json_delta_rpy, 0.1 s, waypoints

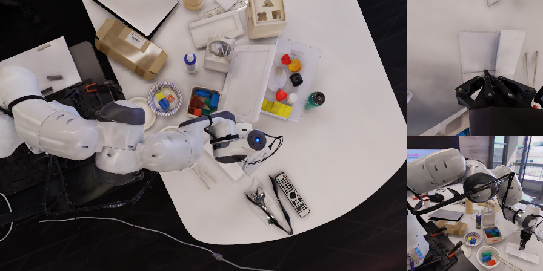R 555 -348 23, -17 -3 -98, -93 -32 17, 0. Camera 436 -316 1342, 3 6 -100, 92 -40 0

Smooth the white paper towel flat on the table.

{"arm": {"position": {"x": 2.8, "y": -6.5, "z": -5.4}, "rotation": {"roll": -1.8, "pitch": -0.6, "yaw": 1.0}}}
